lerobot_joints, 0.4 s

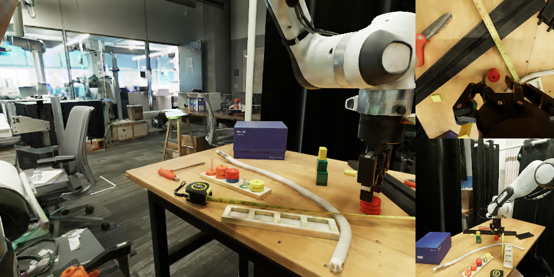R joints -11 34 -2 -101 2 135 -109, 648 -142 42, 0 0 -100, -100 -7 0, 56. Camera 78 -301 271, 61 76 -21, 78 -63 -2
{"j1.pos": -11.0, "j2.pos": 33.9, "j3.pos": -1.6, "j4.pos": -101.0, "j5.pos": 2.4, "j6.pos": 135.0, "j7.pos": -108.7, "grip.pos": 67}

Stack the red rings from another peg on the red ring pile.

{"j1.pos": -7.5, "j2.pos": 23.8, "j3.pos": -1.2, "j4.pos": -107.9, "j5.pos": 1.5, "j6.pos": 131.9, "j7.pos": -104.1, "grip.pos": 67}
